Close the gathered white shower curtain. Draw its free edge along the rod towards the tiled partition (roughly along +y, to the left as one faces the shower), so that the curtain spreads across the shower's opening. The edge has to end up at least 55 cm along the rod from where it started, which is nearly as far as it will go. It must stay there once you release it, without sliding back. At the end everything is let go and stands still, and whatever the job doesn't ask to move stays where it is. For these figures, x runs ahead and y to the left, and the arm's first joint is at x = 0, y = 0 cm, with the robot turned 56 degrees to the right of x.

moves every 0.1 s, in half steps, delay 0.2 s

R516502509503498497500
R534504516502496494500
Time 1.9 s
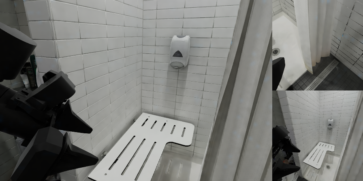C520 R481554308574561527535499406086

R568510534507492488494
R593512547510488482494
R610514556512486479493
R613512561514486478500
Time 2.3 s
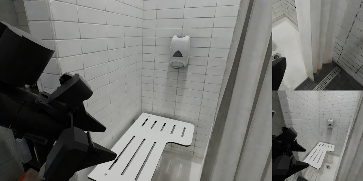C520 R494556314577554533539500408076

R616512561514486478492
R616512561514486478500
R617514560514484478493
R617512560514484478500
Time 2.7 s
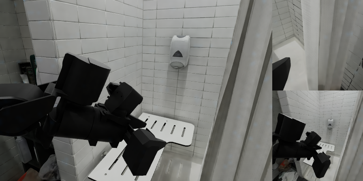C520 R514559325580541544547502412071

R607510553511486478495
R597510550510488479495
R571508536509492486500
R547502524505494491500
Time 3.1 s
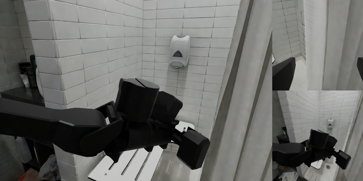C520 R537562336580525555556501417062

R521500510
R507498501
hold
hold
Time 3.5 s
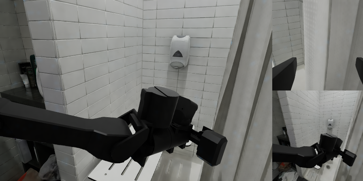C520 R545564341579520558559501420061

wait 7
R511498512
R522500524
R534498537501498498496
R542502543
R544502547502498501495
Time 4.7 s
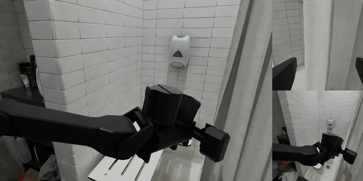C520 R548563344579519559560500420061

R547502547
R536500538500500500487
R525502529500498500487
R514502514499500502460
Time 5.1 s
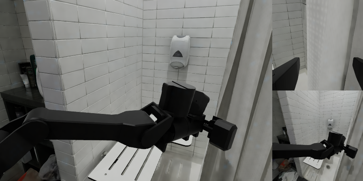C520 R557564354578519560561500421048

R506500502499500502464
R501500498500500500470
R500502500500500500492
hold
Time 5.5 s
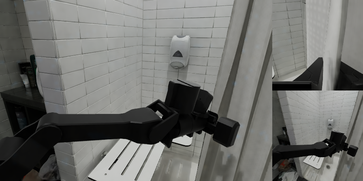C520 R559564355578519560561501421005

hold
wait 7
R488500505
R475502511500498500499
R447502526500494500498
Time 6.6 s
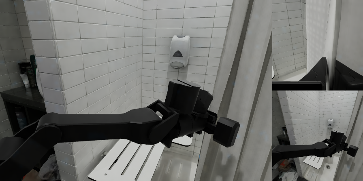C520 R559564355578519560561501421001

R422502536500490500499
R403504544500488500498
R392502548500488500498
R387502551502488501498
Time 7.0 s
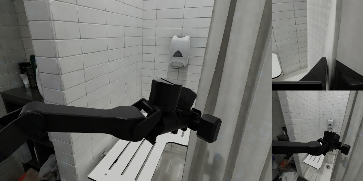C520 R545564361575519564565500424001

R385502550502488501498
R385498550501488498498
R385500550500488500499
R384500551500486500498
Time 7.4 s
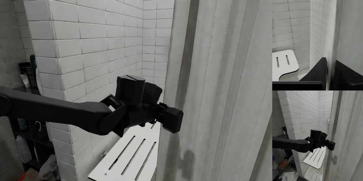C520 R525564370570519569570500429001

R385496550501488498498
R385498550501488498498
R385498550500488500498
R388496549500488500498
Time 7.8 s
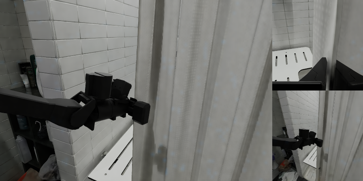C520 R502564381564519575576500435001

R385498550502488501498
R385496550503488500498
R385498550501488498499
R385498550501488498498
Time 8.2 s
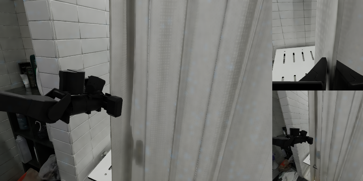C520 R476564392556519580582500443001

R387498551500488500499
R387496551500488500499
R388496549500488500499
R397494544503488500499
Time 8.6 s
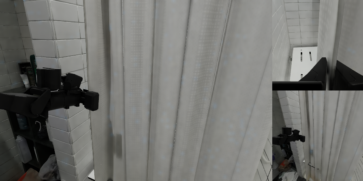C520 R456565401550519584586500449001

R407494542503490500498
R422494536502492501498
R435496531500492500499
R459494518
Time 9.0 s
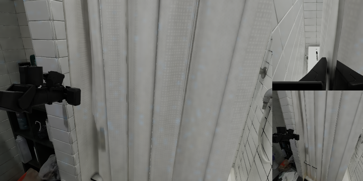C520 R436565410544519588590500456001

R473496511
R486494507
R497494503
R499496502
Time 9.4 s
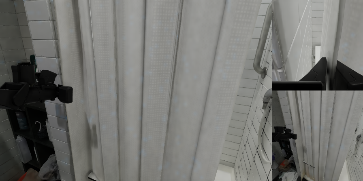C520 R428565414541520589591499458001

R499494502
R500496500
R502496501
hold
R500496500
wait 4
R500498500500498500534
R500498500500498500534
R499498502500500500526
R500504500500500500505
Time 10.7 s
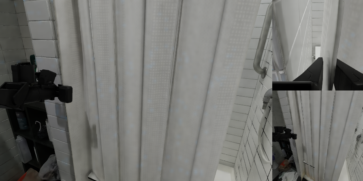C520 R428563414540519590591500459030

R501506498
R500504500
hold
hold
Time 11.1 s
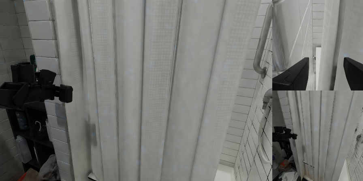C520 R428564414541519590591500459036

R493500484
R484500466
R475500445500500500507
R469500432500500500507
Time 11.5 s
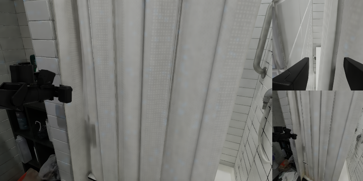C520 R426564411540519590591500459036

R465502426500500500510
R468500426
R474500441500500500506
R481500455
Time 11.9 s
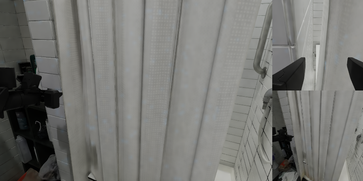C520 R420563397540518590591499459046

R491502477
R496500492
R500500500
hold
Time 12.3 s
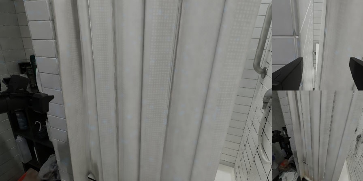C520 R417563391540518590591499459048

hold
hold
hold
hold
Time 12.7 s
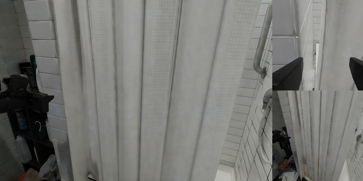C520 R417563391540518590591499459048

hold
hold
hold
hold
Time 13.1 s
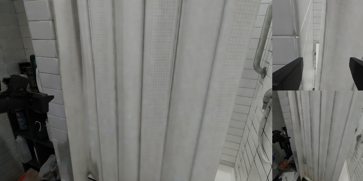C520 R417563391540518590591499459048

hold
hold
hold
hold
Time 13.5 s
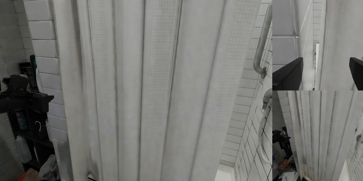C520 R417563391540518590591499459048

done
